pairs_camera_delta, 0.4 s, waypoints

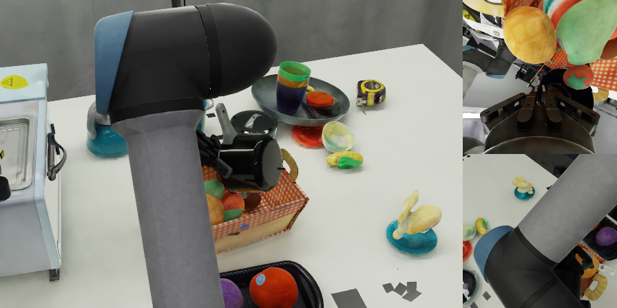R -13 25 1175, 74 60 -31, 47 -13 87, 8. Camera 915, 0 -79 -61

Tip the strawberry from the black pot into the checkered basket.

position x=+0 y=+1 z=+1 rotation rx=-0.2 ry=+0.1 rz=+0.0 grip=-8
